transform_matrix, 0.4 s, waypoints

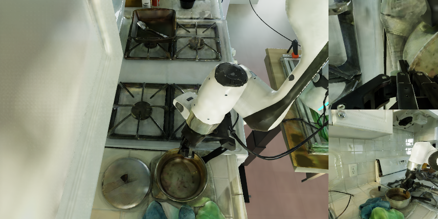R 564 299 50, 24 14 -96, 1 99 14, 5. Camera 603 561 715, 3 -53 -85, -100 -5 -1
matrix: -0.971 0.011 0.238 0.564 0.044 0.990 0.136 0.299 -0.234 0.143 -0.962 0.050; gripper: 0.005

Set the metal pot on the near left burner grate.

matrix: -0.971 0.010 0.238 0.565 0.044 0.989 0.138 0.300 -0.235 0.144 -0.961 0.089; gripper: 0.000
